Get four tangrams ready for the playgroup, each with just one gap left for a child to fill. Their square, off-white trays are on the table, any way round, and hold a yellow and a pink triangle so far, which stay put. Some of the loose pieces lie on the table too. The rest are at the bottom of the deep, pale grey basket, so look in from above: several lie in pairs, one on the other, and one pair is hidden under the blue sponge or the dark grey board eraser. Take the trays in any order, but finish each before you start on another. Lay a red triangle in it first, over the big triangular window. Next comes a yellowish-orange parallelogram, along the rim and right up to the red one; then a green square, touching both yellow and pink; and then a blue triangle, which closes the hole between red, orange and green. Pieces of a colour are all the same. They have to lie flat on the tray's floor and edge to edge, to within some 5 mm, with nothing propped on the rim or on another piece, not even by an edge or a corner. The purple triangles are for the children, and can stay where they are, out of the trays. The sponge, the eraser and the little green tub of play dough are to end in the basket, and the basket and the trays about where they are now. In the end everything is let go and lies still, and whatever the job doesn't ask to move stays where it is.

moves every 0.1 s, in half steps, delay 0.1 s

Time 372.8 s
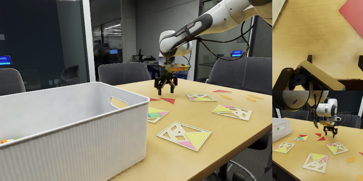C515 R542571476500600498411500454085e607470382

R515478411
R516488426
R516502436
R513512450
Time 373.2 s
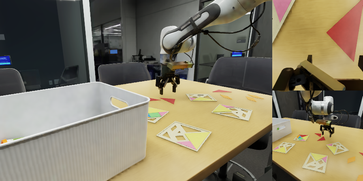C515 R543568467501600498412500453085e610460378

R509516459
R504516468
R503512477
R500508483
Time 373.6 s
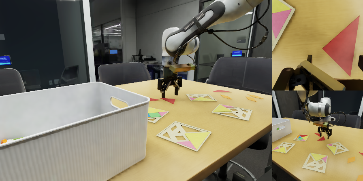C515 R545570459502600498412501453085e612456375

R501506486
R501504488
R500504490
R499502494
